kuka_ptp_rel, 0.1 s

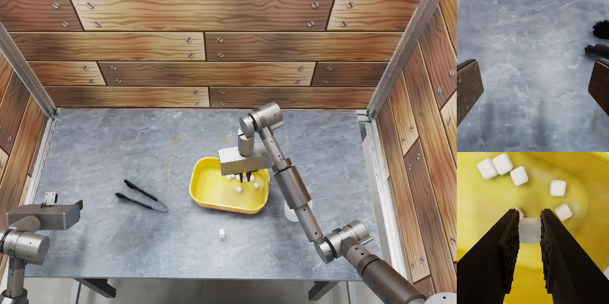R joints 153 -112 -81 -61 4 113 18, 496 -78 80, 0 -1 -100, 19 -98 1, 14. L joints 93 113 -87 -137 7 94 -11, 373 437 146, 59 -1 -81, 0 -100 1, 78. Camera -34 -44 1188, 49 1 -87, 1 -100 -1

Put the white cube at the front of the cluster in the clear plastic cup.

R: PTP_REL {A1 -2.67, A2 0.90, A3 0.04, A4 -5.97, A5 0.46, A6 3.34, A7 -0.27}
R: GRIP(9.5)
